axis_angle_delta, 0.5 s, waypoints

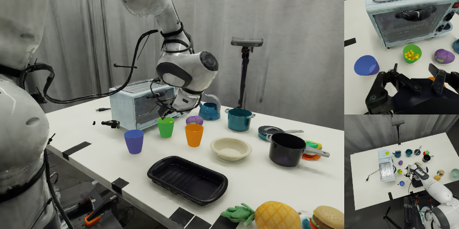R 555 281 128, 11 67 -73, 99 -14 2, 87. Camera 33 -383 466, 58 73 -37, 78 -62 -1

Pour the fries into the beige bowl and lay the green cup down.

position: 0.9 0.7 -0.6; rotation: 0.35 0.40 -0.85 3.0
